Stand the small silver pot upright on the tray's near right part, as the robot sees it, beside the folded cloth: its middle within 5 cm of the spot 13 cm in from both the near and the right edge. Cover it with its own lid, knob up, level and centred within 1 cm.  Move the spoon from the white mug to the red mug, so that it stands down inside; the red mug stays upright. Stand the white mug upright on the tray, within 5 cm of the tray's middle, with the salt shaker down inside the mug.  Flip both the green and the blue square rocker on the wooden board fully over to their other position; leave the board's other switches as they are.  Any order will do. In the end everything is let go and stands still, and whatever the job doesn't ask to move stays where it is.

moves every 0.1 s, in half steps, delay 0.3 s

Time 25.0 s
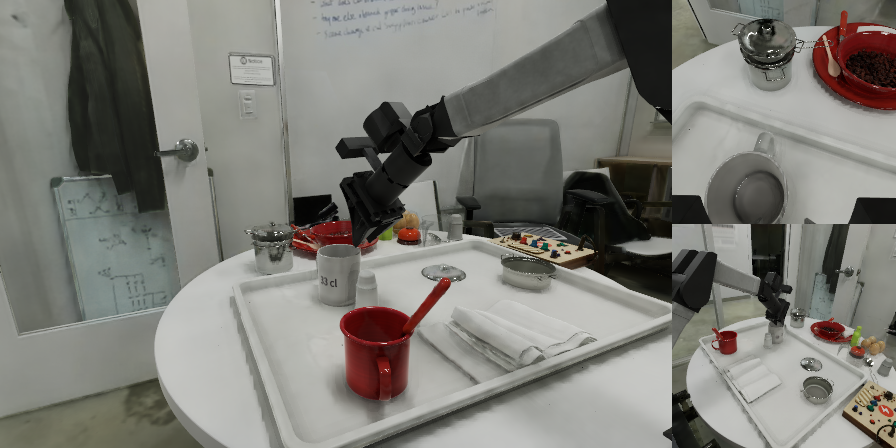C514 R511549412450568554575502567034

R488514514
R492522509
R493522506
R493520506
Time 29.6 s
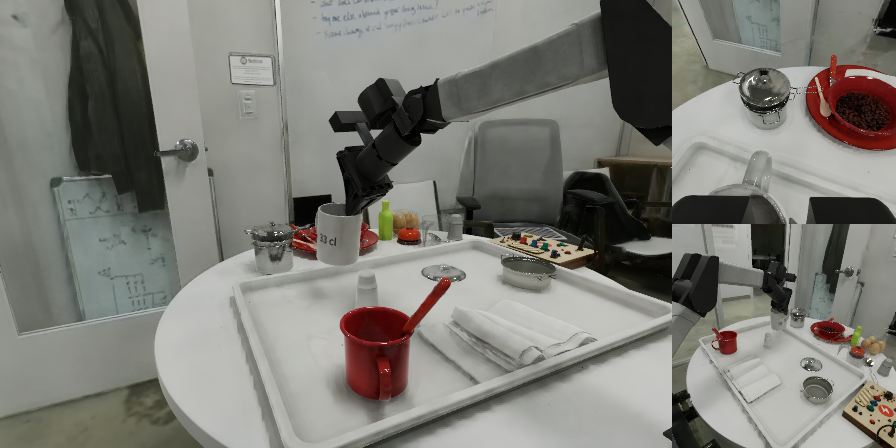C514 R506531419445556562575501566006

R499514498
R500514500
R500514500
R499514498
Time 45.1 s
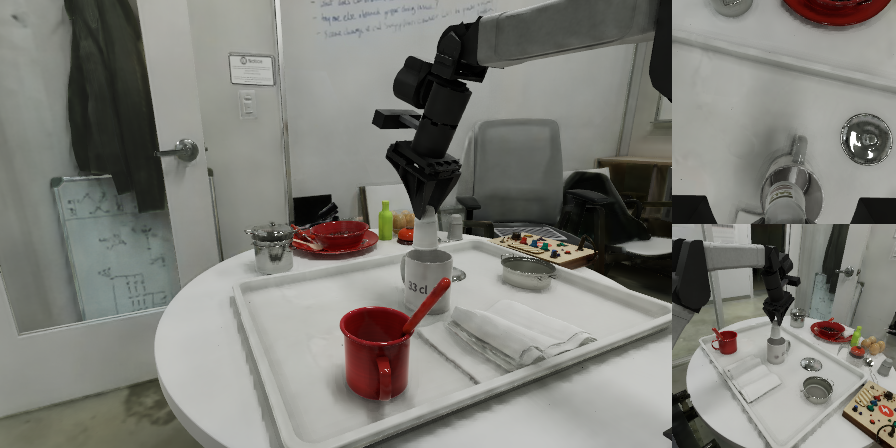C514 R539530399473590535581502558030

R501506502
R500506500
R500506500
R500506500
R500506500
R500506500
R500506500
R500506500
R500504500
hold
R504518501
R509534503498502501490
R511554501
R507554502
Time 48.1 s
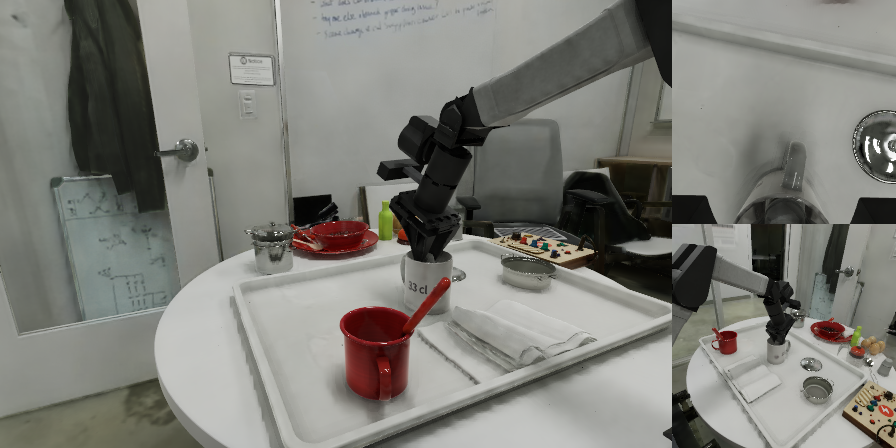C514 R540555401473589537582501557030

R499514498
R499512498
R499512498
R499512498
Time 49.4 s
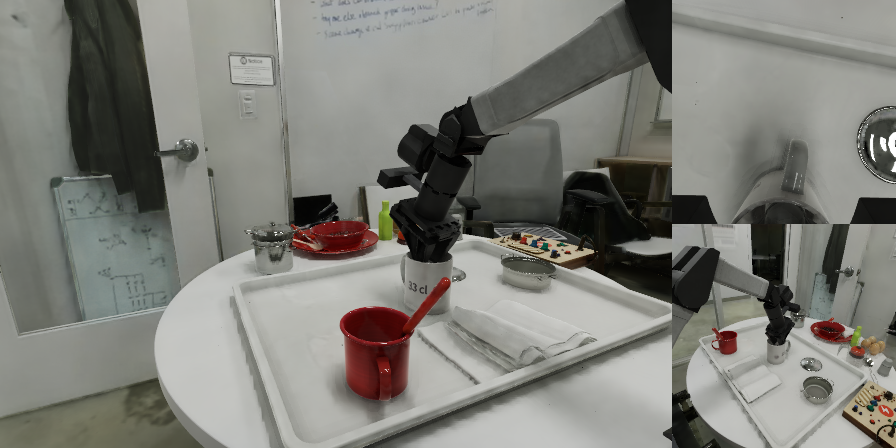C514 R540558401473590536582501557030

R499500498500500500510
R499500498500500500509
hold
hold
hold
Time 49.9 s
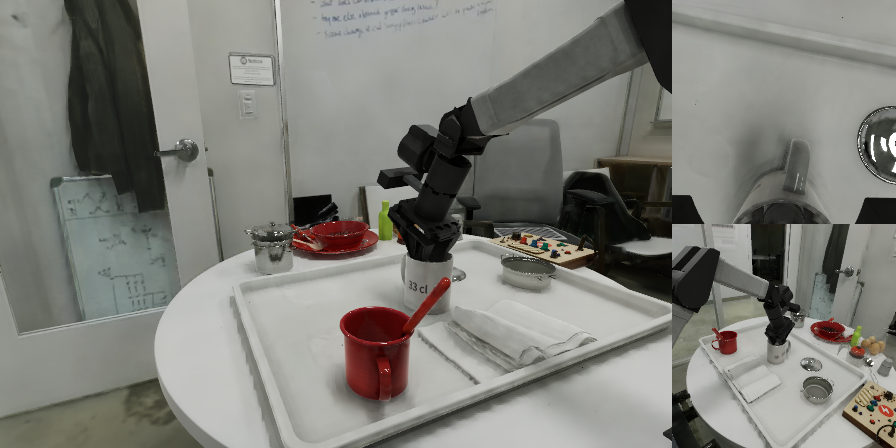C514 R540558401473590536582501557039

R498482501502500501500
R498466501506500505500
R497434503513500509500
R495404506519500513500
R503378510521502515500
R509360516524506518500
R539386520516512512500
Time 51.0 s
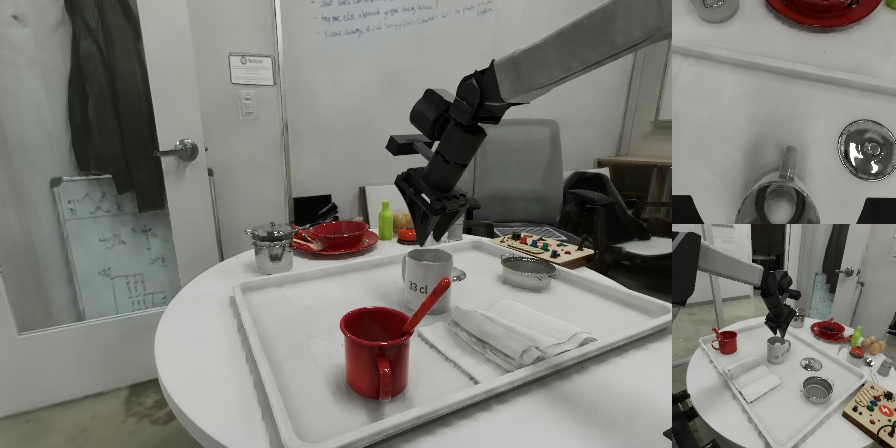C514 R544543402470585543584502554039

R584452517498522501500
R557448514503516503500
R554454519505516503496
R558462520505516503500
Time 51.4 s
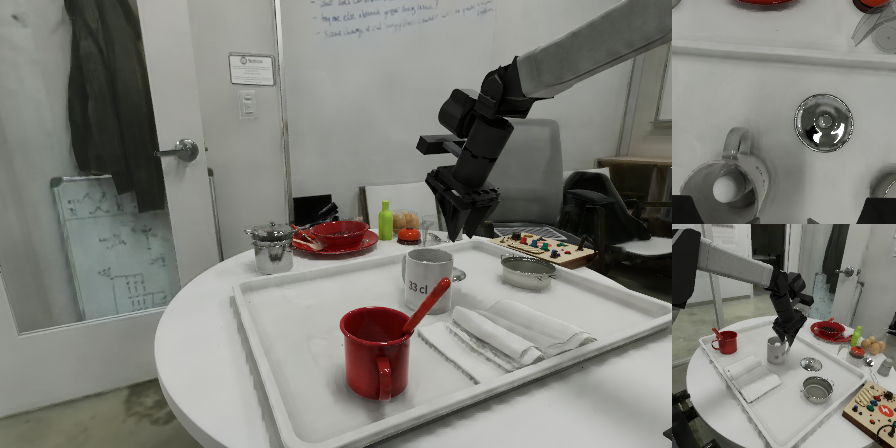C514 R560545405479589540590502544039

R573470522502520501500
R558470518503516503500
R552484514502514501500
R540494509500512500500
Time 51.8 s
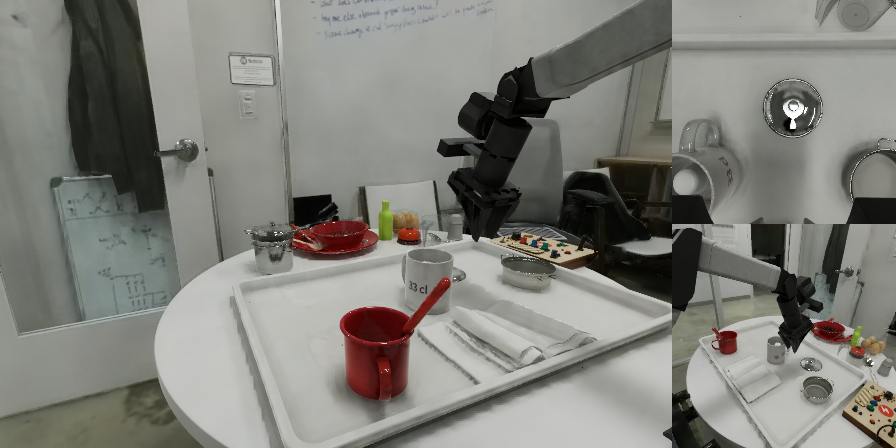C514 R571546407484591539593502535034

R539504505498510501500
R540506507498510501500
R535510506498510499500
R525508507500506500500
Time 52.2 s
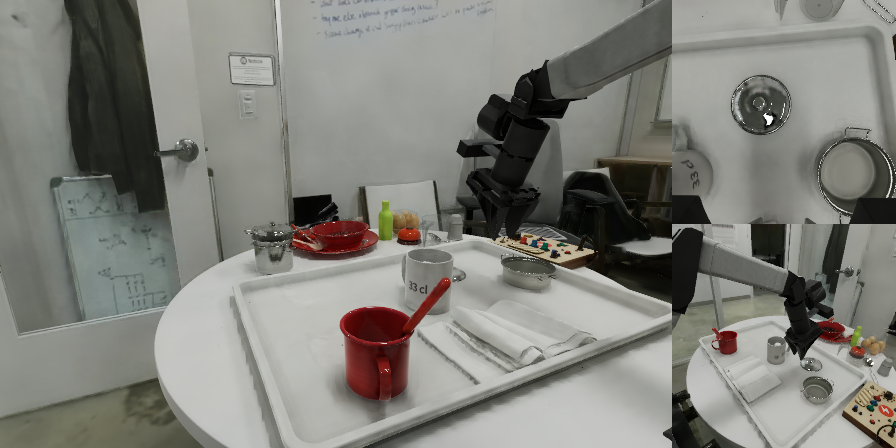C514 R579546409487591538596502529034

R518510505500506500500
R518512503
R518510505498504499500
R518510505498504499500
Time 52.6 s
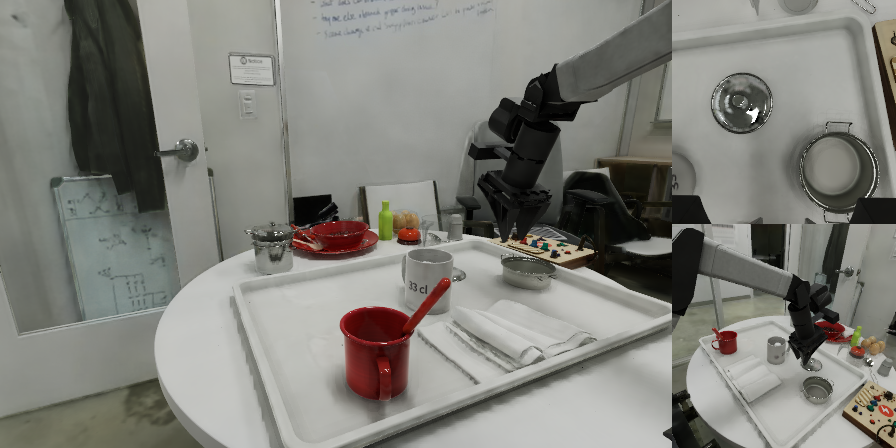C514 R583548410488592538597502525034

R519512507498506499500
R516510506
R512506505
R507502504
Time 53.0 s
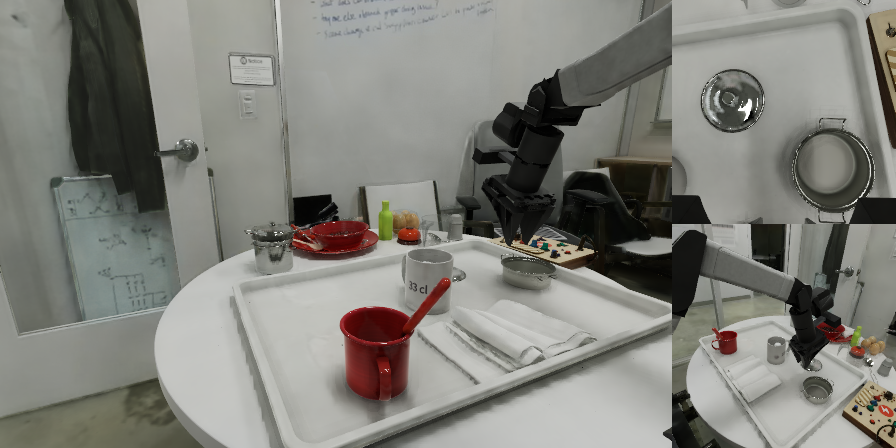C514 R586550410490592537597502523034

R505502503
R505502503
R505502503
R505502503
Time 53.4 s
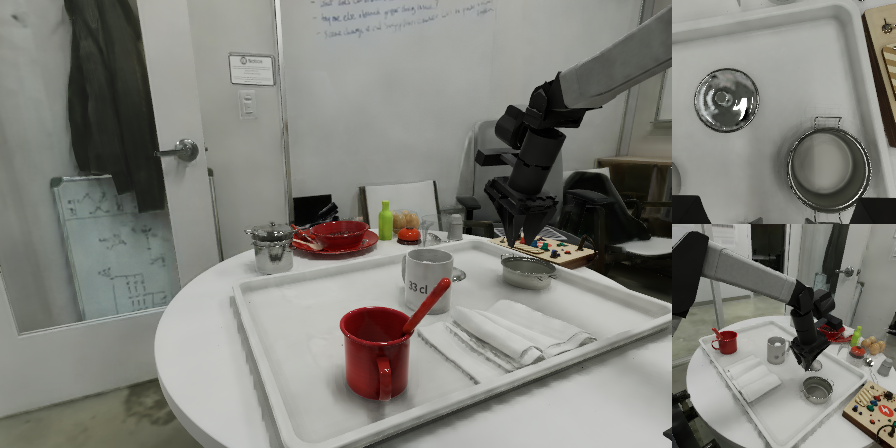C514 R586551410490592537597502522034

hold
hold
hold
hold
R498514507
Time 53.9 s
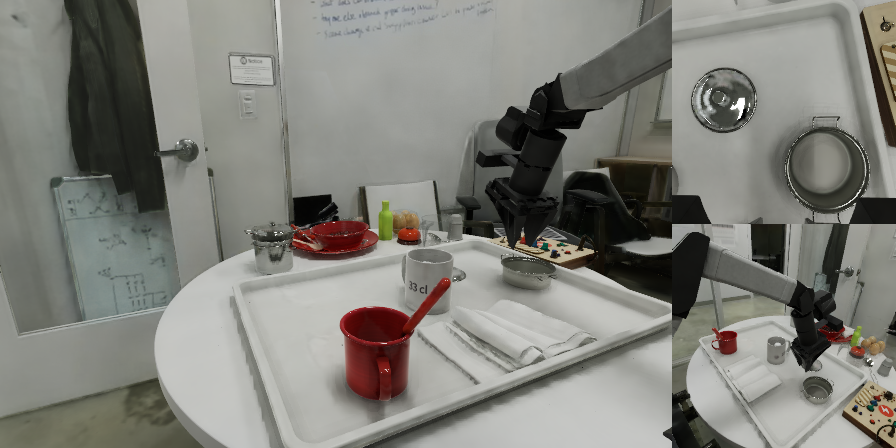C514 R587551410490593537598502522034

R498532513
R499554517
R502566514
R503564510
R503542503
R501530504
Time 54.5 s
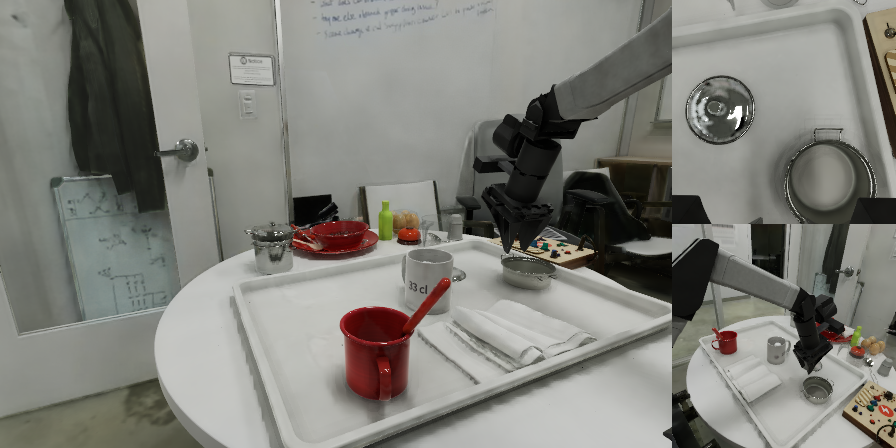C514 R586556414490592539598502522034

R500524506
R500526506
R501524504
R501520504
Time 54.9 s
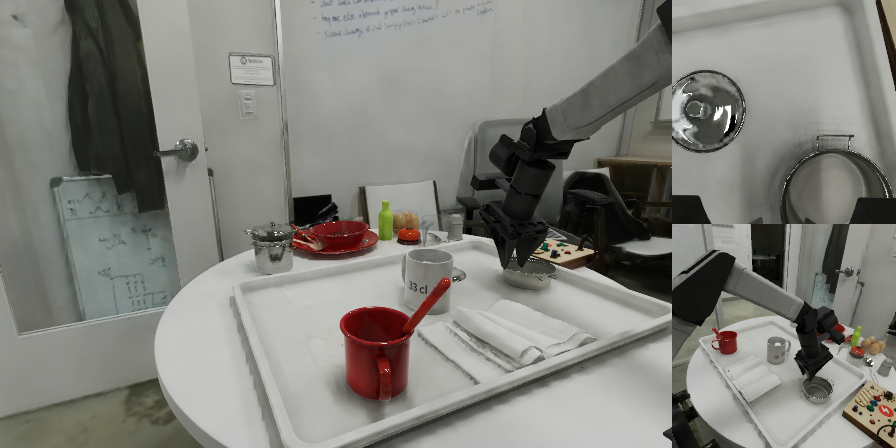C514 R587564415490592538598502521034

R500516506
R498514509
R498514509
R498510509
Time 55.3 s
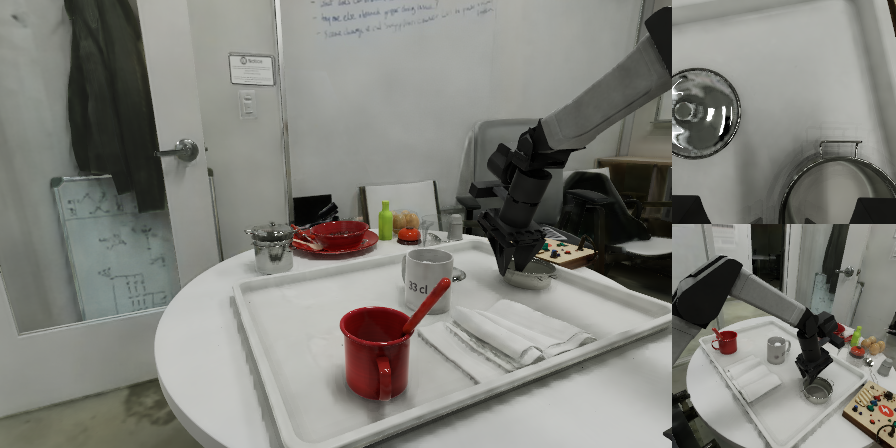C514 R587568416491593537598502521034

R498502509
R500496506
R498494507
R498494507
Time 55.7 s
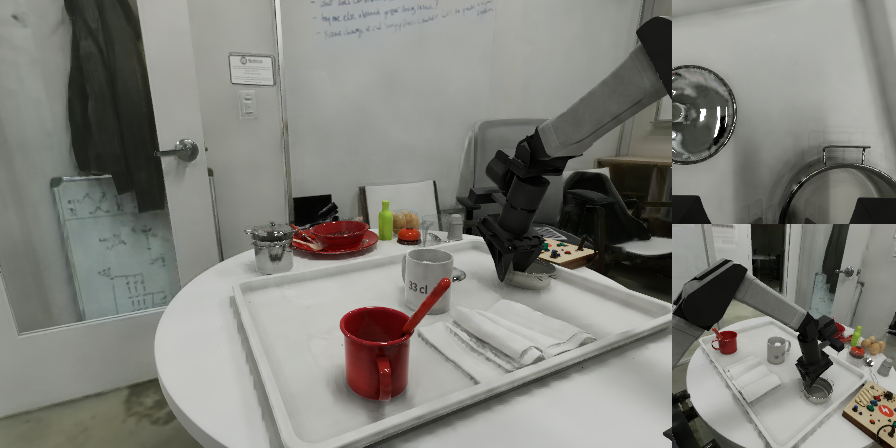C514 R586571416491593536598502521034

R498494509
R498494507
R498494507
R498492507
R498492507
R498492507
R500494506
R499496504
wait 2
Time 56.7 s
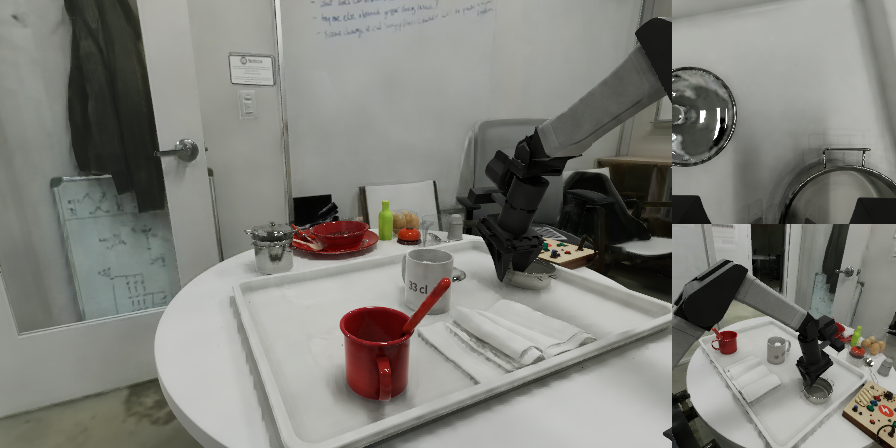C514 R586570417490593537598502521034

hold
hold
hold
hold
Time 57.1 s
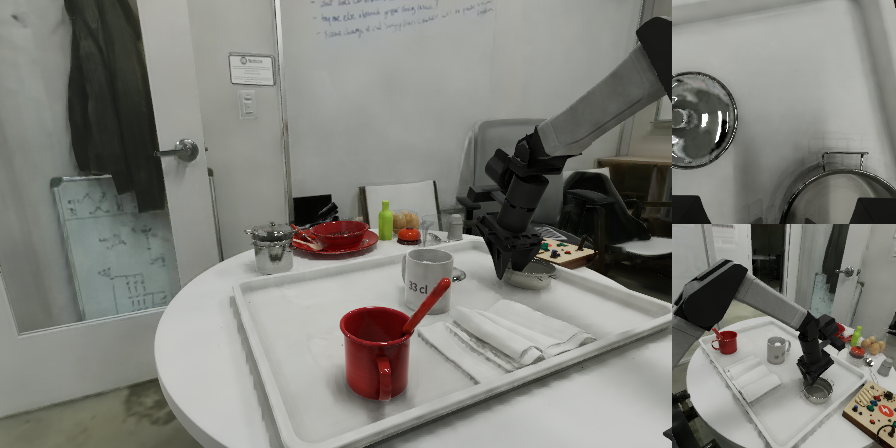C514 R586570418490592537598502521034

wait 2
R499500498500502500466
R501500498500502500466
R501500498500502500480
R499500498500502500494
R499502498500502500494
R499500498500500500494
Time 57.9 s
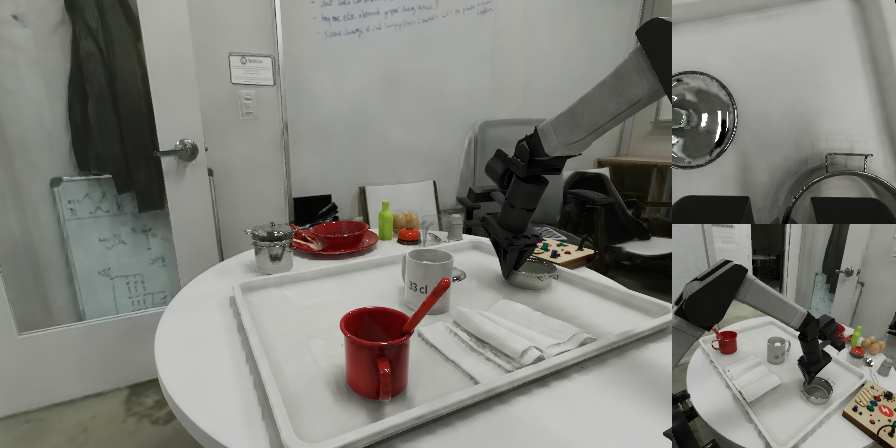C514 R586570418490592537598501522007

R500486500502500501494
R499472502507500502494
R497440509514500504494
R496410516520500504494
R497398518523500506494
R497396518525500505494
R497422511518500505494
R499448504511500503494
R499464502509500502494
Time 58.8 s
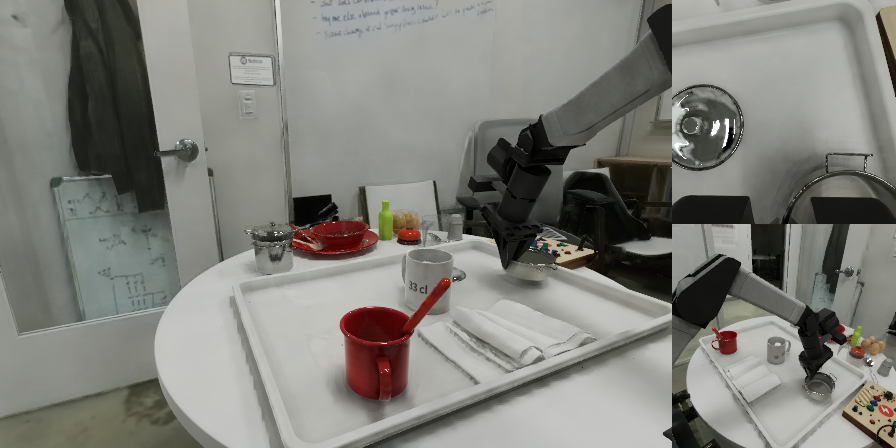C514 R586562420489589543598502522007

R501466502507500502494
R501466502507500502494
R499466502507500502494
R501468502507500502494
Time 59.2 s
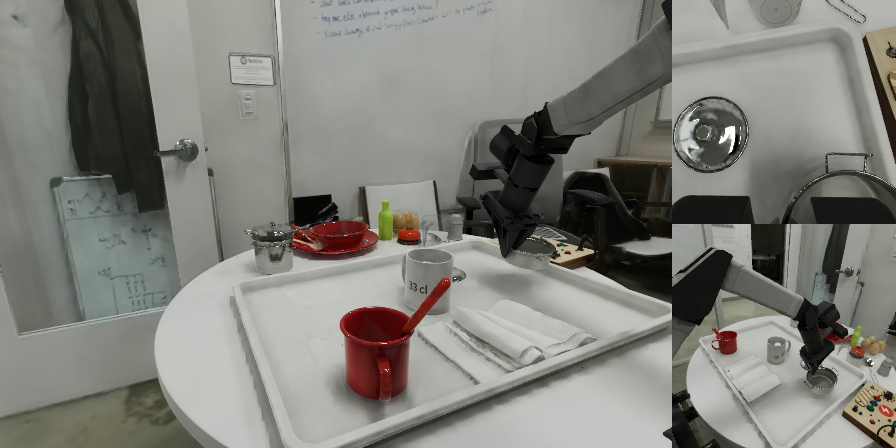C514 R586559420489588545598502522007

R500476500
R501490498
R501504498
R503512495
R503512495
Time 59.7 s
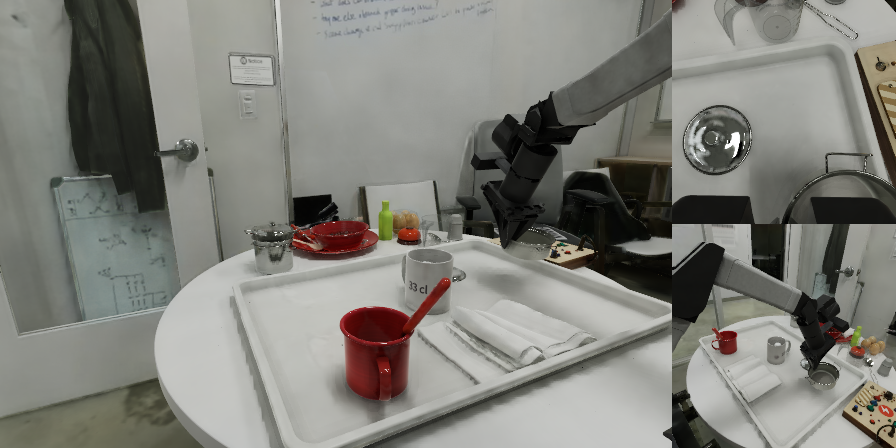C514 R585554421488586549598502522007

R503512495
R501508498
R500506500
R500506500
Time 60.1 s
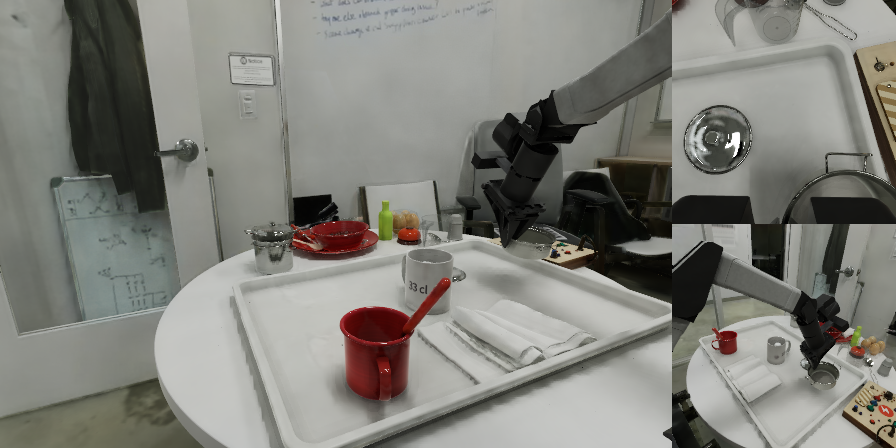C514 R586554421488587548598502522007

R500506500
R500506500
R500506500
R500508485
R498510473496500499494
R498512444491498498494
R494498431493496498494
R492486444
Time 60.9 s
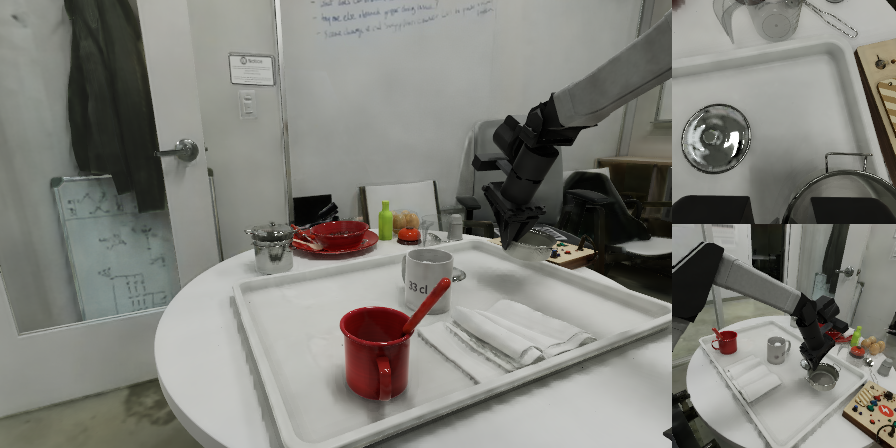C514 R586557420488587547598502522007

R488484447502496499494
R484490438500496500494
R482492439
R482498441498496499494
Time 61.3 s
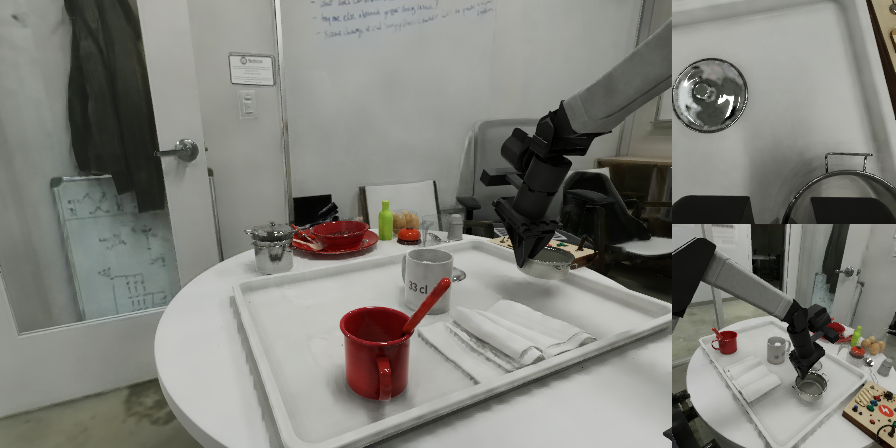C514 R588560408489590541598502522007

R483500444498496499494
R485498450
R486508467
R487512483502498499494
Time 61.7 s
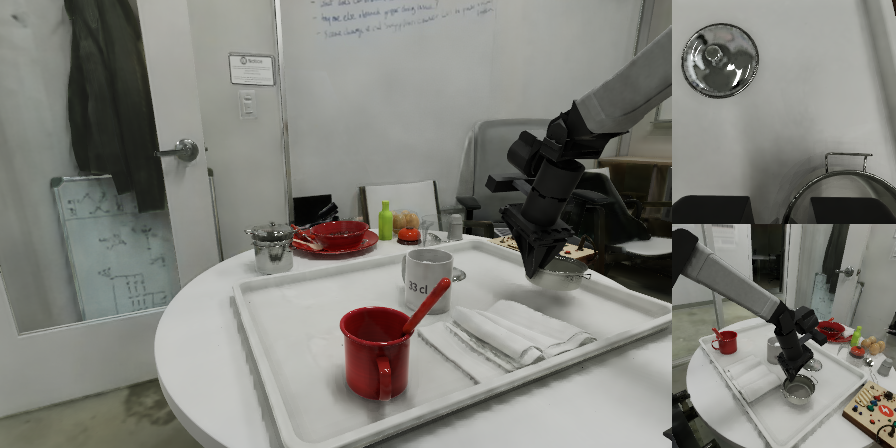C514 R588563396489592537597502523007

R490516486
R489508493
R488510495
R489512499
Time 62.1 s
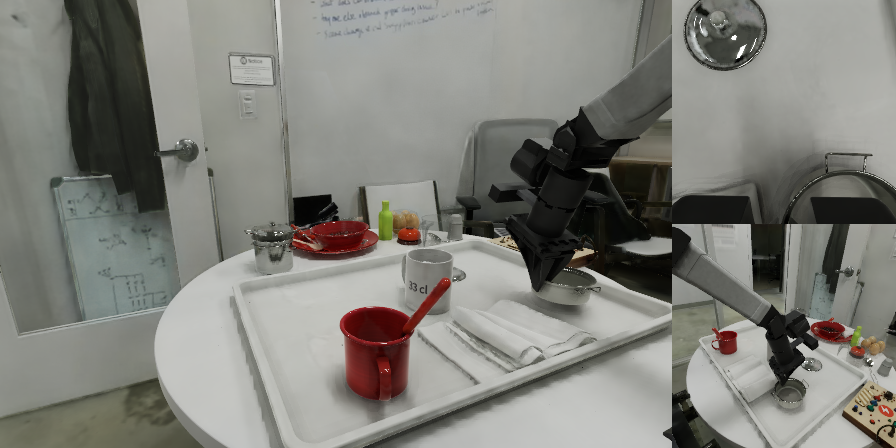C514 R587565392489593536597502524007

R489516497
R490516495
R490520495
R490524495
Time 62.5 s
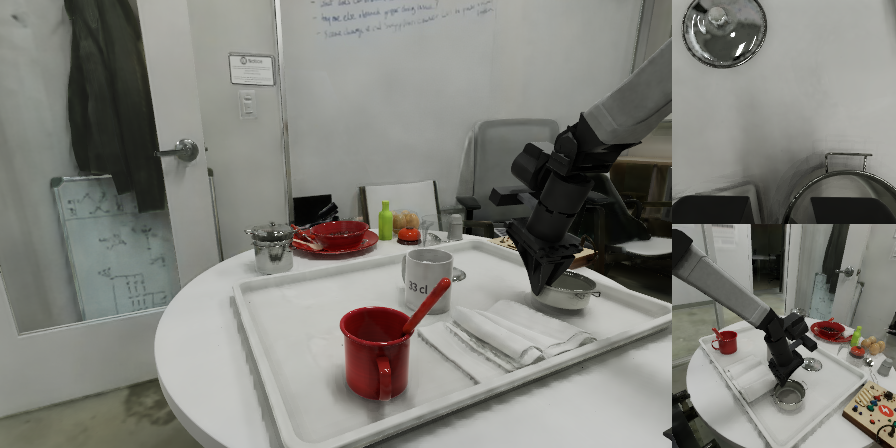C514 R587567392489592537597502524007

R492528494
R491526490
R493522490495498497494
R491518492
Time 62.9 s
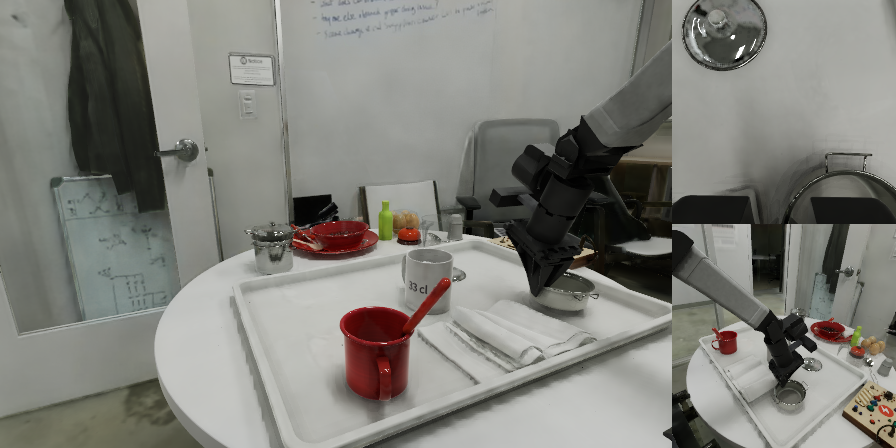C514 R587568393488591539597502524007

R491516492
R491516492
R491516492
R492514494
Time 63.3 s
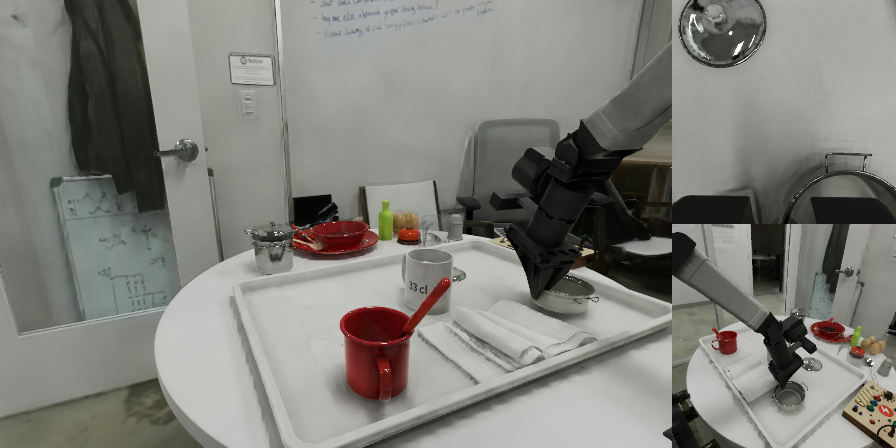C514 R587569392488592538597502524007

R497508497
R497506497
R497506497
R497506497
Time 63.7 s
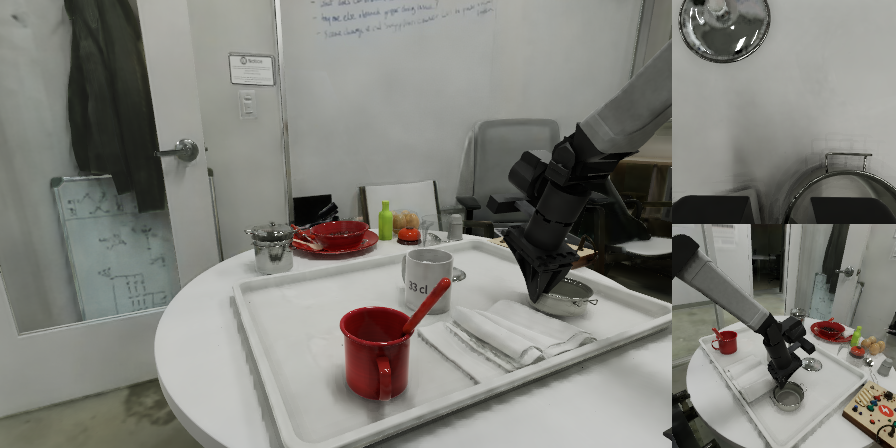C514 R586570392489592538597501525007

R499504498
R499504498
R499504498
R499504498
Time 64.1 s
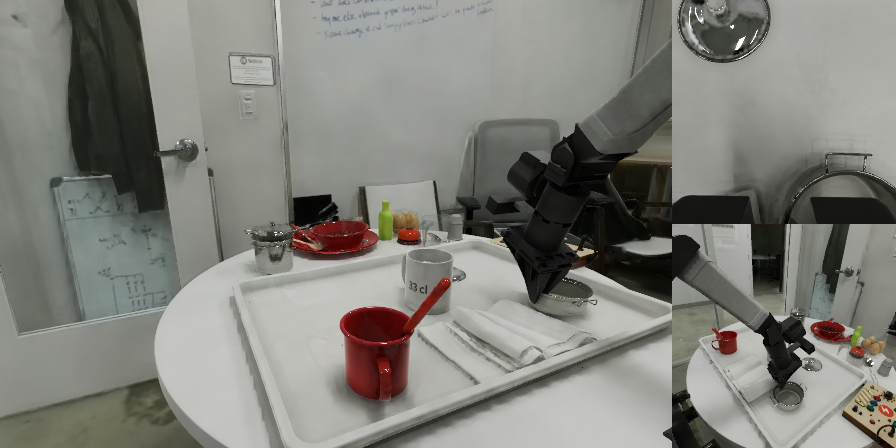C514 R586570392490592538597501525007

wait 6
R499502498498500501522
R499502498498500501522
R499502498498500501519
R499486504
R498482507
R498482507
R498482507
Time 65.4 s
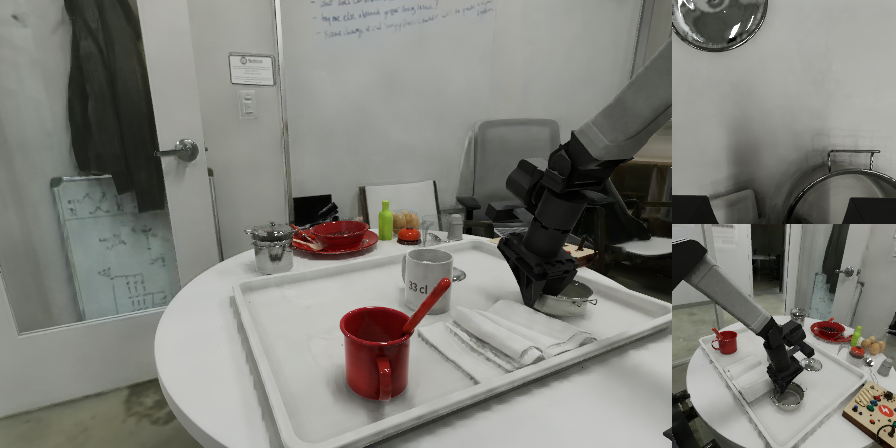C514 R586573391490593535597501524029

R498482507
R497468509509498502500
R496456514514498504500
R495426525523498506500
R494408529527500507500
R483406543526498505500
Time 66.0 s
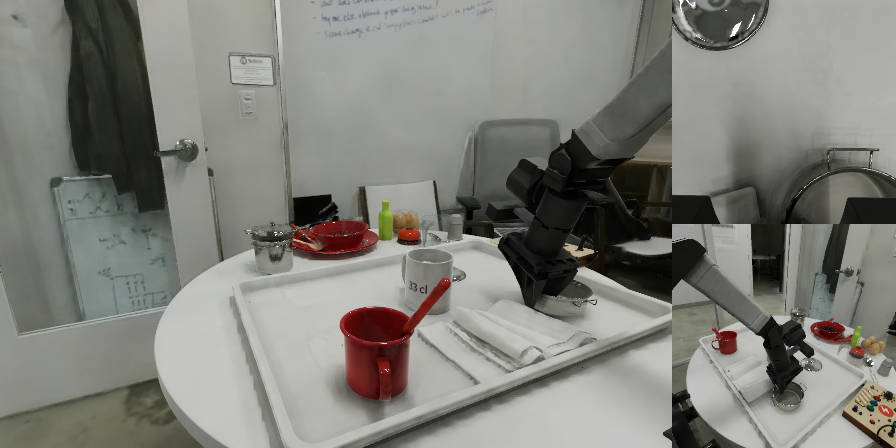C514 R586571391489593536597502524029

R472410554522496504500
R459428573517494501500
R448438584513492502500
R448462584508492500500
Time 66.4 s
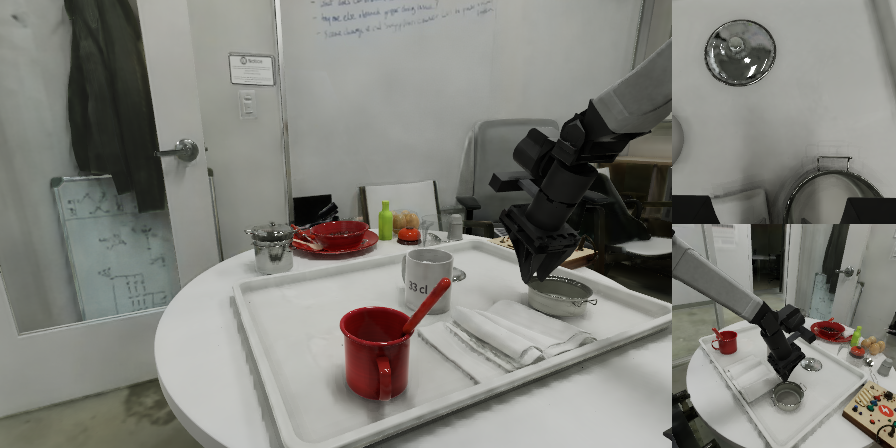C514 R584560394486589544597503525029

R450494576501492498506
R448508576499492496506
R448508576501492498500
R450512571503492497500
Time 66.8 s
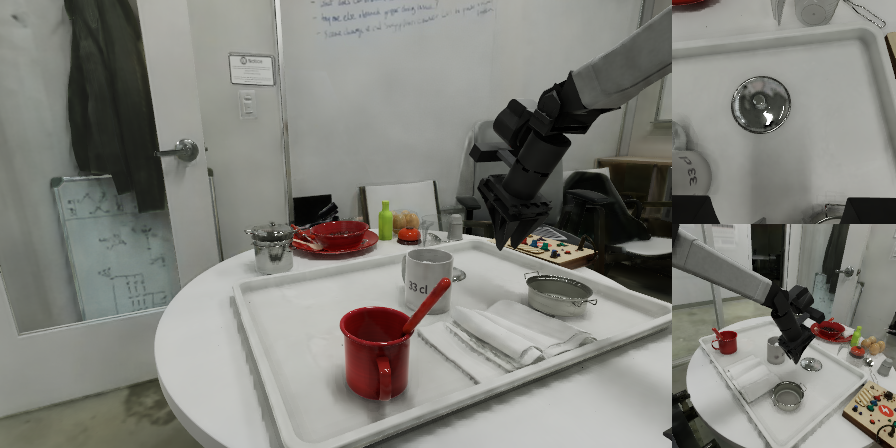C514 R576550407483586549596503529031

R460514560503492497500
R465518552501492498500
R473520542501494498500
R477518536501494498500
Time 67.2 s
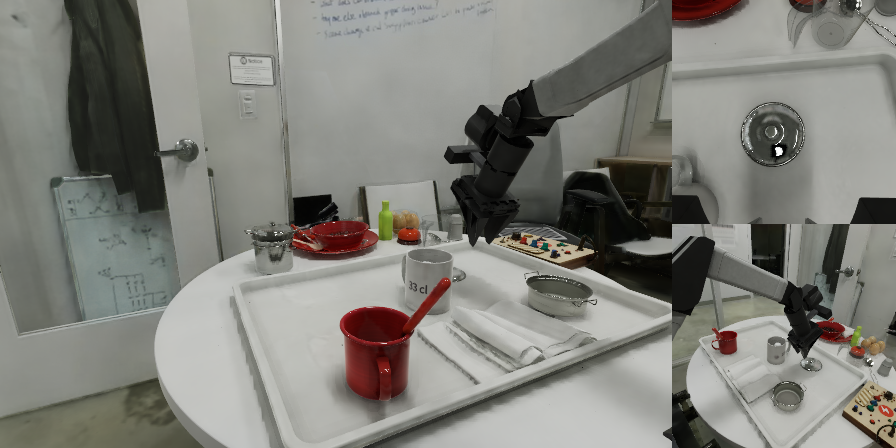C514 R568551418482586548595503532035

R479514529501494498500
R481514527503494497500
R483514526503494497500
R482516524501494498500
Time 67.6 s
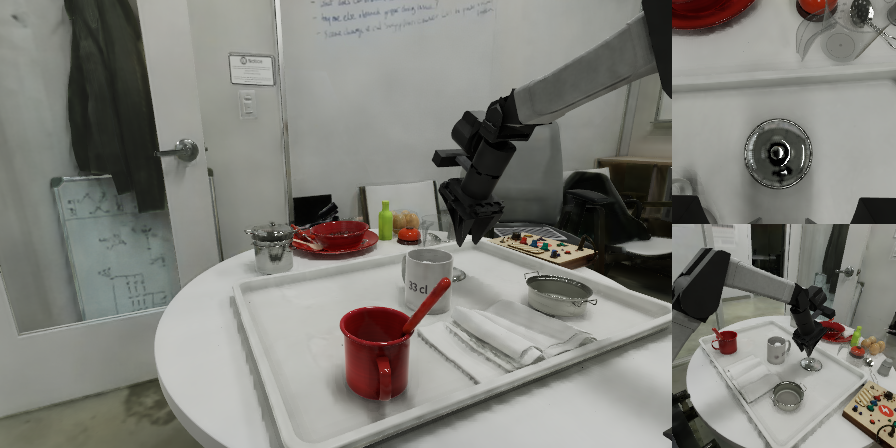C514 R565553422481586546594503533035

R484516524501494498500
R484518524501496498500
R486514517
R489512514
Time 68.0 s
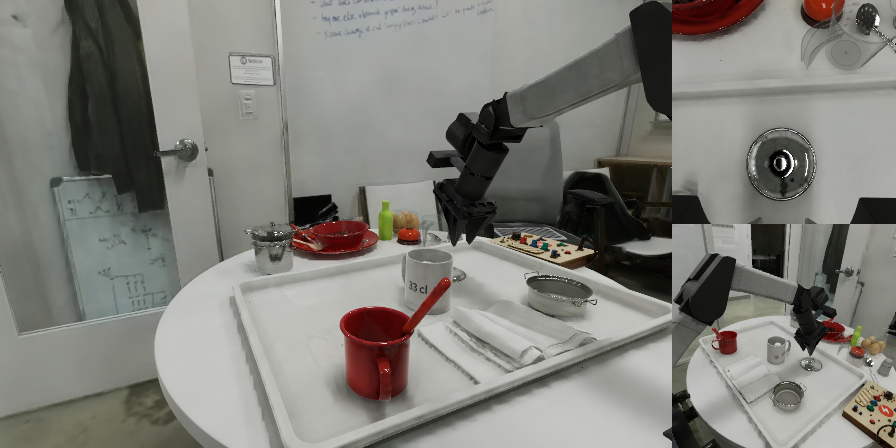C514 R563554425480586547594503534035

R493512511
R493510512
R495512510
R495512510
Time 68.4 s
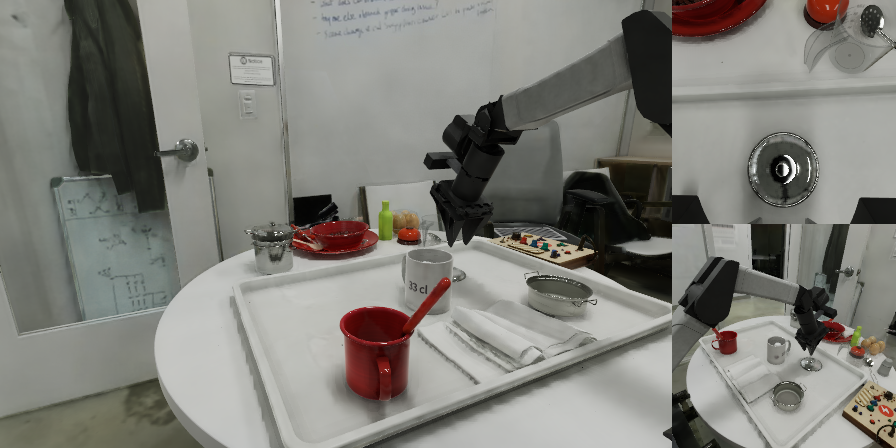C514 R563554426480586546594503535035

R496512507
R498506507
R500500506
R502496506
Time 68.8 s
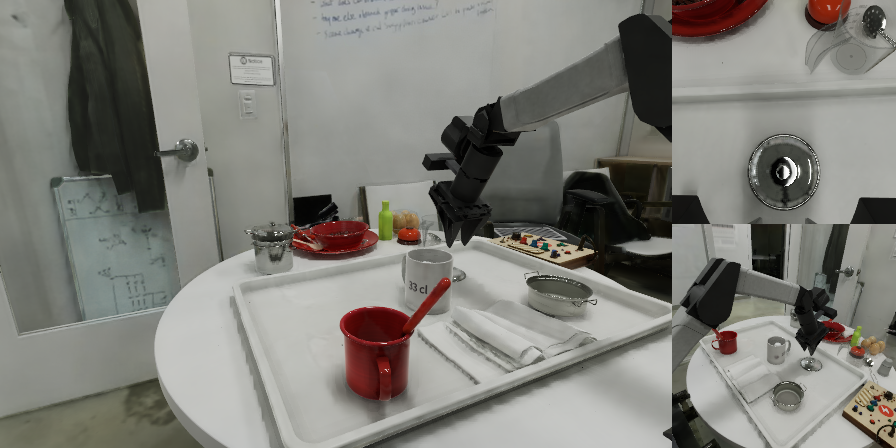C514 R562556426480587546594503535035

R501496504
hold
hold
R498510509
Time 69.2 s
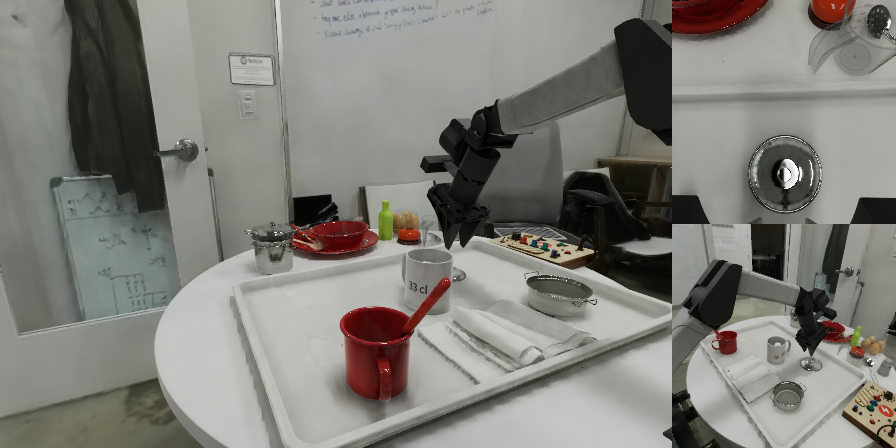C514 R562556427480587546593502536035

R496522514
R492540521
R493552519
R494550516
R496540514
R494526514
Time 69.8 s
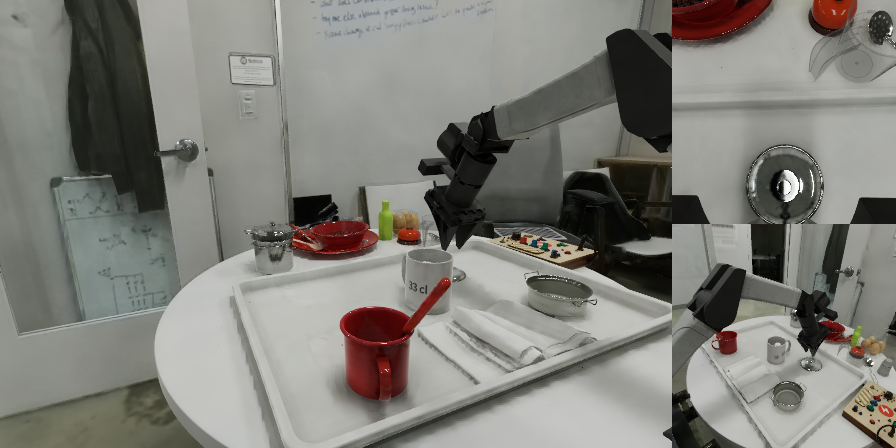C514 R560560430479586547593502536035

R494518514
R495516512
R497518509
R498520507
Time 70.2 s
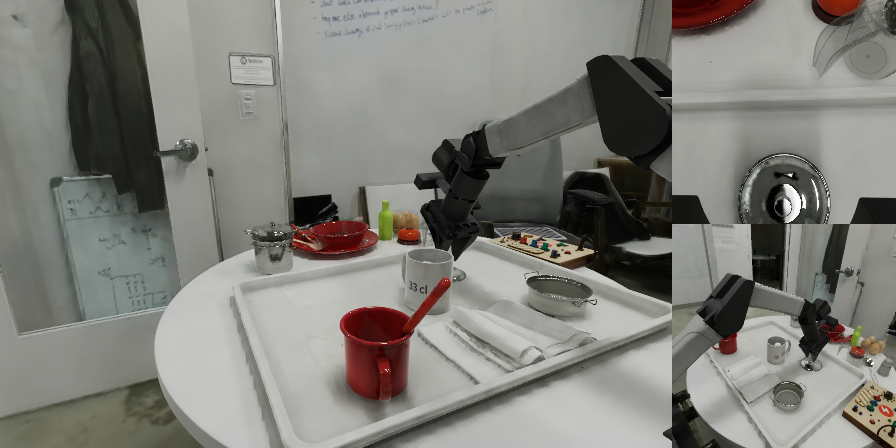C514 R559566432480586546593502536035

R498522507
R498520507
R499514504
R500508500
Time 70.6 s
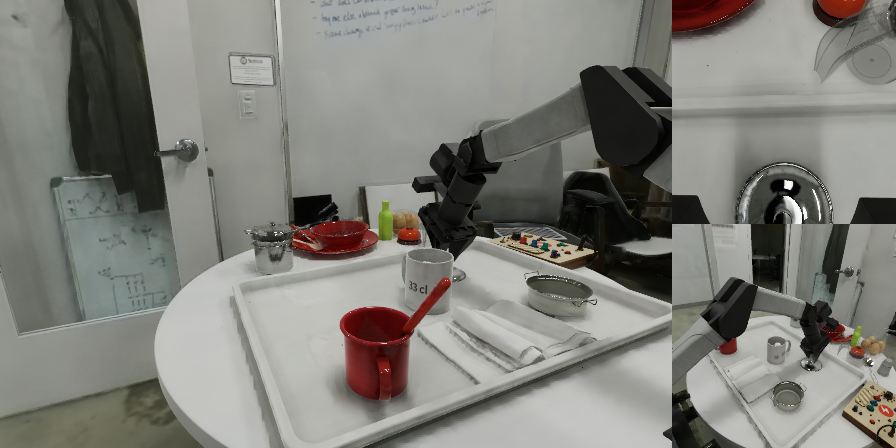C514 R559568434480586547593502536035

hold
hold
hold
R502502499499500498465
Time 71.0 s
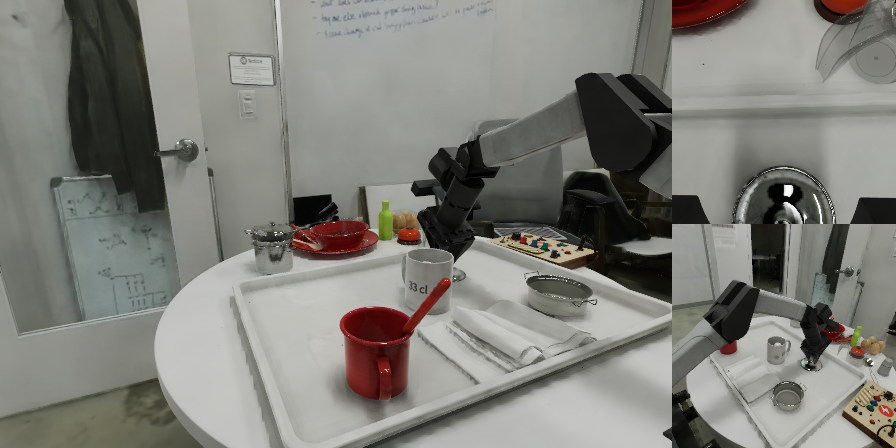C514 R558569434480586546593502536035

R502502499499500498465
R500502500499500498481
R502504499499500498487
R501504498499500498487
R501502498499500498487
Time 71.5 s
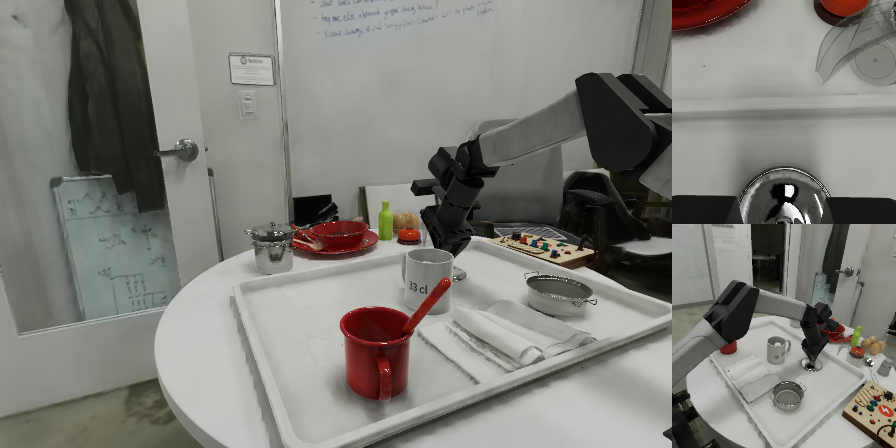C514 R558569435480586547593502536014

R500486500502500501490
R501470502505500503490
R501440504509500503490
R502410506514500506490
R522394483516504506490
R545380462517508507490
R561394444512510505490
R567422438506512505490
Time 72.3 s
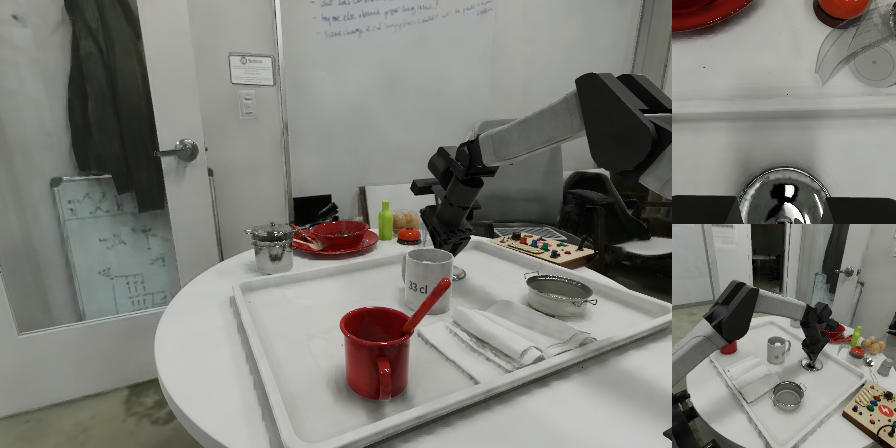C514 R558568435480585548593502536014

R577452435501514502490
R565474453498512501490
R565476453499514502490
R564472448501514504490
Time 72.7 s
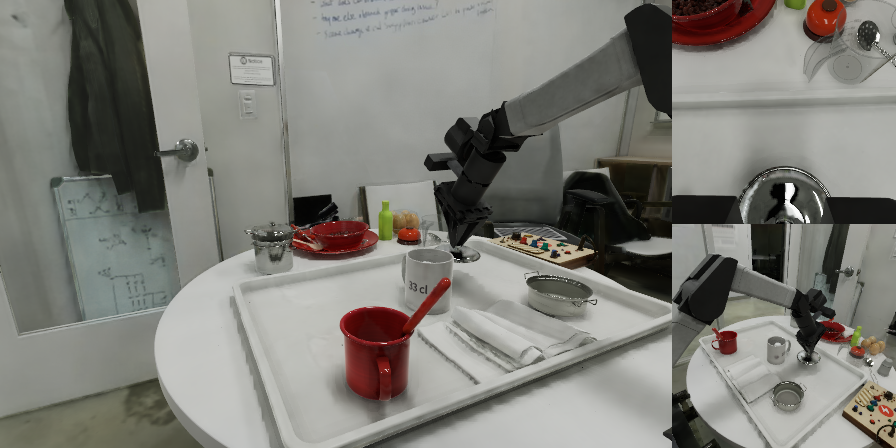C514 R565555425480583552594501535014

R572466435501514502490
R556462456503514503490
R558466456503514503490
R561474446503514503490
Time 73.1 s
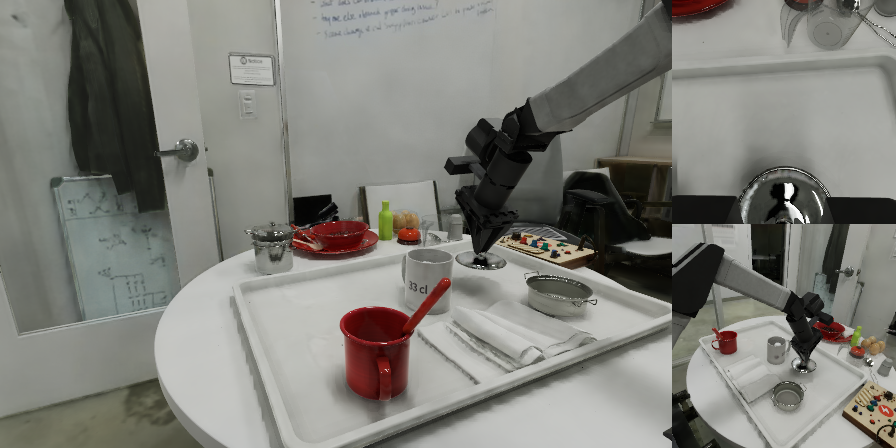C514 R573556417483585550595501531014

R573480430499516504490
R558476451501514504490
R552474457503512503490
R545478455503510503490
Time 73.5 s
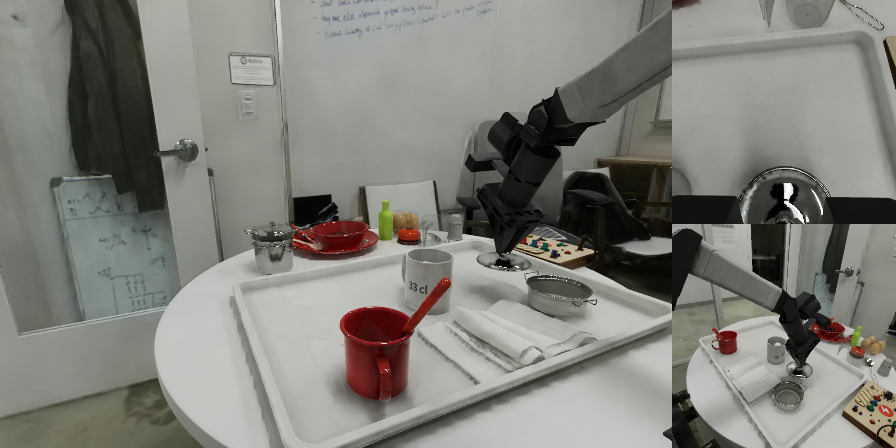C514 R581554409486586549596500527013

R548482450501510504490
R546482459501510504490
R540482465503510503490
R530484468503508503490
